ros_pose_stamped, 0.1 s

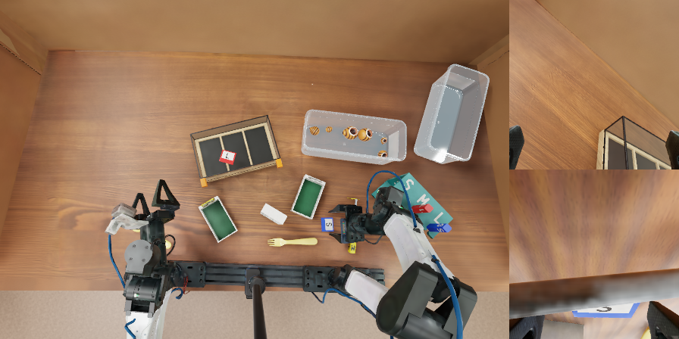R 166 -246 19, 0 46 -89, -100 -4 -2, 64. L 228 285 175, 95 25 -19, 31 -76 58, 94. Camera 156 9 862, 20 0 -98, 4 -100 0
right_pose: {position: {x: 0.1660, y: -0.2456, z: 0.0189}, orientation: {x: -0.701, y: 0.672, z: 0.165, w: 0.172}}
right_gripper: {position: 0.0641}
left_pose: {position: {x: 0.2280, y: 0.2855, z: 0.1754}, orientation: {x: 0.696, y: 0.330, z: 0.627, w: 0.116}}
left_gripper: {position: 0.0942}

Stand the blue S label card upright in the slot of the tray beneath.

right_pose: {position: {x: 0.1604, y: -0.2453, z: 0.0120}, orientation: {x: -0.704, y: 0.669, z: 0.175, w: 0.162}}
right_gripper: {position: 0.0643}
left_pose: {position: {x: 0.2280, y: 0.2856, z: 0.1755}, orientation: {x: 0.696, y: 0.330, z: 0.627, w: 0.116}}
